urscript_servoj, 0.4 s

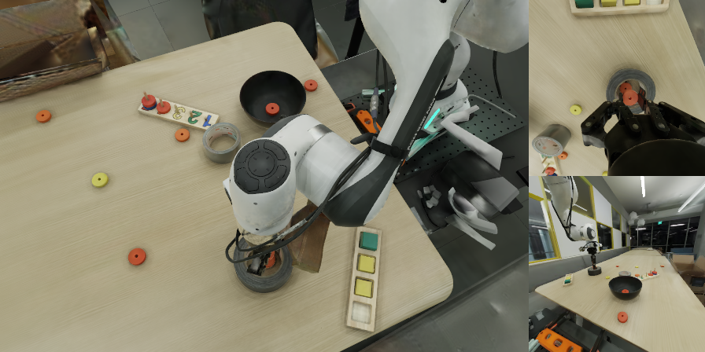R joints 25 21 -1 -115 1 137 62, 552 250 76, -2 3 -100, 62 78 1, 36. Camera 627 436 795, -17 -43 -89, -93 38 0
servoj([0.4292, 0.3604, -0.0128, -2.0097, 0.0171, 2.3850, 1.0749])
rq_move(147)

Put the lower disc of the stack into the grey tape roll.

servoj([0.4515, 0.3831, -0.0261, -1.9940, -0.0143, 2.3870, 1.1320])
rq_move(255)
